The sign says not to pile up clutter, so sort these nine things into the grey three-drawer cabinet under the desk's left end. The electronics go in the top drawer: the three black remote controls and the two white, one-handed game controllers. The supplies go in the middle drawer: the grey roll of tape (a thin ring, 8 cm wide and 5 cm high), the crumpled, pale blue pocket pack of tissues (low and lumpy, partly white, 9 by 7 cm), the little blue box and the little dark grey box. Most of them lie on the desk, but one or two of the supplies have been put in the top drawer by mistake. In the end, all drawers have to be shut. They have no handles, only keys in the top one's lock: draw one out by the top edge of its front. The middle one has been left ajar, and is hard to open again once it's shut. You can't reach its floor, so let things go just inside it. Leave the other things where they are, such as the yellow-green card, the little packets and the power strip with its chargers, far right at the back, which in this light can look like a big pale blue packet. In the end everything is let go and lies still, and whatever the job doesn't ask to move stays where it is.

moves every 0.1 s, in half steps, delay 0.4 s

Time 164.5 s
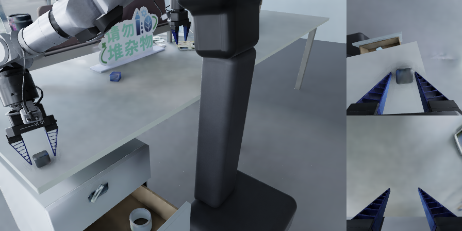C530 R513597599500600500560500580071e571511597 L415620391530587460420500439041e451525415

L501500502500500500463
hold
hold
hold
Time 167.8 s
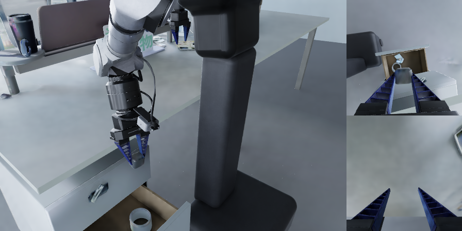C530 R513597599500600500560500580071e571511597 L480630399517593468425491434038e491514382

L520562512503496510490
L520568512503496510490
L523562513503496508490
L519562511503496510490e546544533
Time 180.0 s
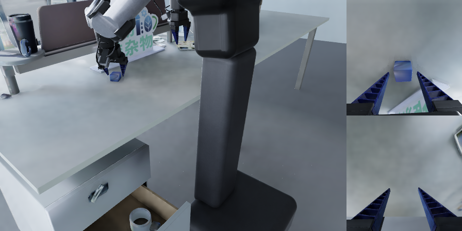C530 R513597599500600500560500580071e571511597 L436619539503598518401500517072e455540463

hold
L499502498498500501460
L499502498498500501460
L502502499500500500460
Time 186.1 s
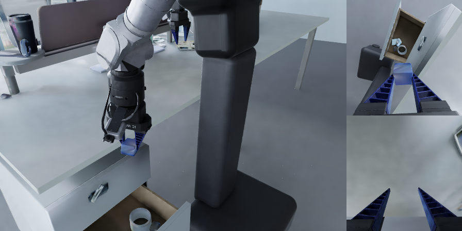C530 R513597599500600500560500580071e571511597 L473620403495600499404495527040e507496377

L514562514497502502490
L512566519494502502490
L510562520
L510562520497502502490
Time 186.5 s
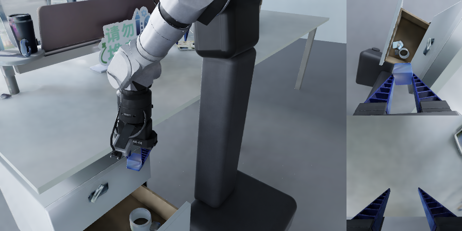C530 R513597599500600500560500580071e571511597 L477634403493600496404494528040e513511380

L511566517495504504490
L513562520
L511560517497502502490
L511566517494502502490e517560548
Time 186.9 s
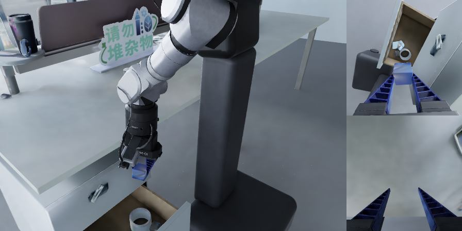C530 R513597599500600500560500580071e571511597 L478647405490599492405493530040e516524385

L513562520496500501490
L508562517497502502490
L511566514495502504490
L512562516
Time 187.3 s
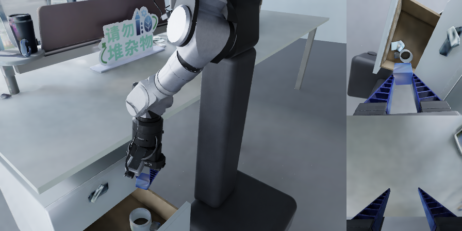C530 R513597599500600500560500580071e571511597 L481658409489599490405493532040e518533392

L510562513496502501490
L505564506494504502490
L507560509
L502536503497500502490
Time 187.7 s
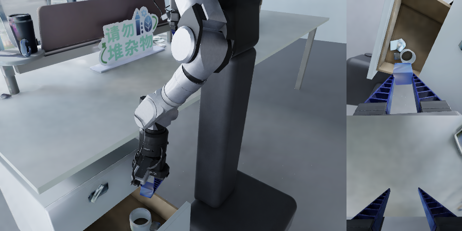C530 R513597599500600500560500580071e571511597 L483671412487598487406492533040e520544402

L500530500
L503532500
L500530500
L500524500
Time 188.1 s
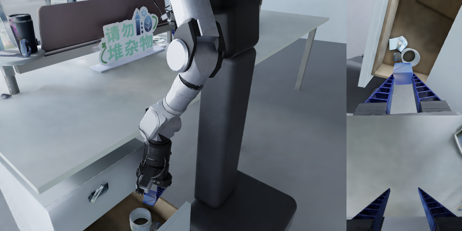C530 R513597599500600500560500580071e571511597 L484683414485598484407491535040e516552412

L500518500
L500516500
L500514500
L500512500
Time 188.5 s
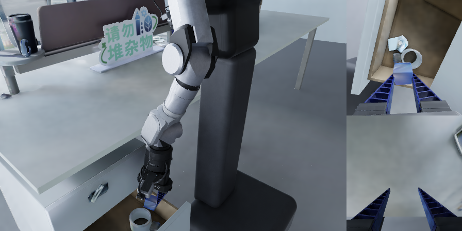C530 R513597599500600500560500580071e571511597 L484689414484597484407491535040e513556418

L501512502
L501512502
L498508501
L500504500
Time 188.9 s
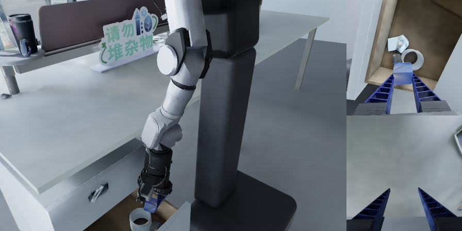C530 R513597599500600500560500580071e571511597 L484692414484597484407491535040e510558422

hold
hold
hold
hold
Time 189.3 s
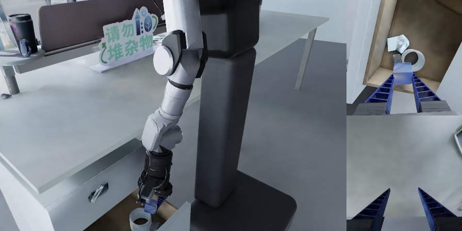C530 R513597599500600500560500580071e571511597 L484694414485597484407491535040e508559424

L498500501500500500524
L500500500500500500524
L500500500500500500521
L500500500500500500505
hold
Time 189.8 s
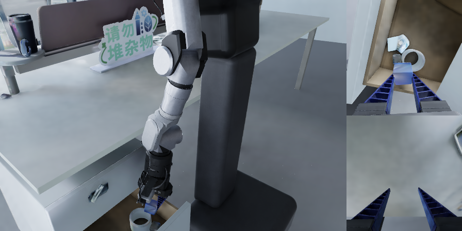C530 R513597599500600500560500580071e571511597 L484694414485597484407491535042e508559425

hold
hold
L512458496499500493500
L523418490502498486500
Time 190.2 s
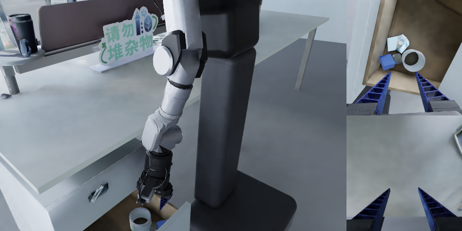C530 R513597599500600500560500580071e571511597 L484694414484597484407491535063e508559424

L546428481505500483500e546442400
L565460482505502483500e523460439
L561484480502502486500
L557490473502500486500
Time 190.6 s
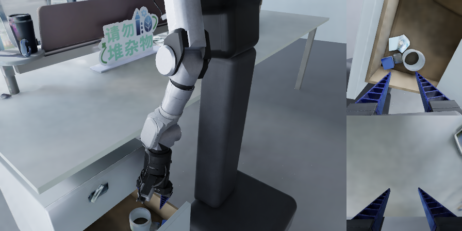C530 R513597599500600500560500580071e571511597 L486687412489598483406495533063e511556418

L559494471501500489500
L555496470500500490500
L536498482499500493500
L526496485501502494500
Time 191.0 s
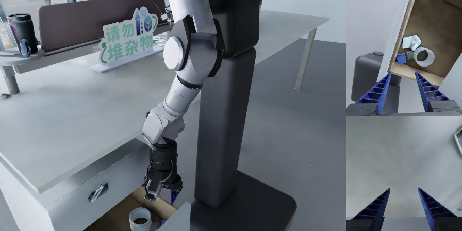C530 R513597599500600500560500580071e571511597 L496682409498599486406503533063e516549407

L529496485
L531496481499500496500
L526498485501500494500
L520498490
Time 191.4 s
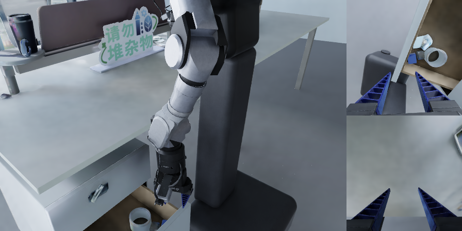C530 R513597599500600500560500580071e571511597 L505681405504599486406509532063e516547404

L514498489e507498499
L514498492500500497500
L513500494
L511500491
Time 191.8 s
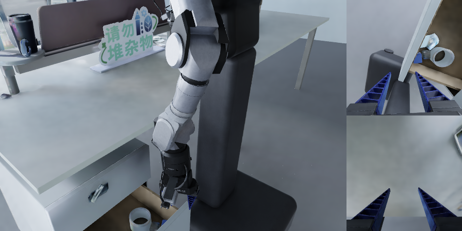C530 R513597599500600500560500580071e571511597 L510681403507599487406511532063e517546403

L512498493499500498500
L512498493
L508500497
hold
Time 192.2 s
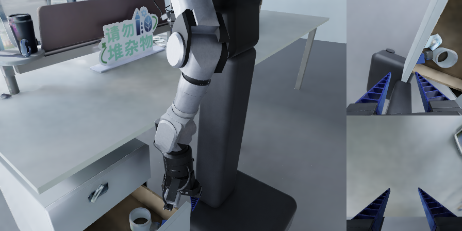C530 R513597599500600500560500580071e571511597 L513681402508599488406512532063e518545403

hold
hold
hold
hold
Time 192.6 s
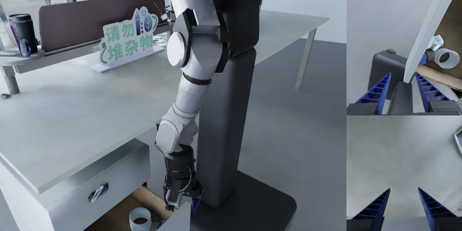C530 R513597599500600500560500580071e571511597 L514680400509599487406513532063e518545403

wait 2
L505512503500502497460
L512526506500502497460
L511534507499500498460
L514534504498500497469
L506532508499500498481
L502530509499502498500
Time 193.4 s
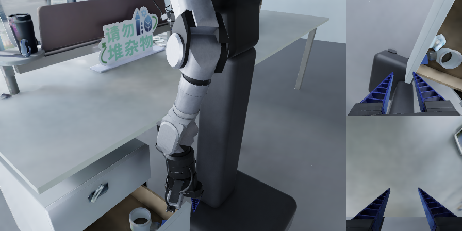C530 R513597599500600500560500580071e571511597 L515683401510599487407514533031e516547405

L482520522502488503500
L459510535506474508500
L447504542507470509500
L431502554509470511500
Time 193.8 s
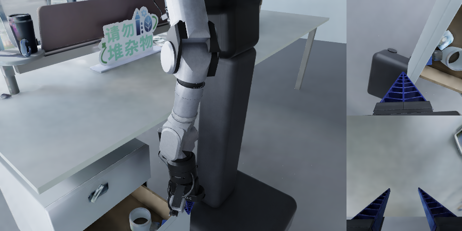C530 R513597599500600500560500580071e571511597 L517689403511598487407515532000e513552411

L437502547509480511500
L439502545508478514500
L444502542507472512500
L451500538509466511500
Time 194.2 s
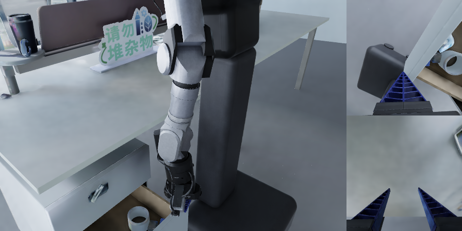C530 R513597599500600500560500580071e571511597 L513691408511599491402512516000e511554414

L456500535511466511500
L458500531510466513500
L463500527509468511500
L465500527510466513500
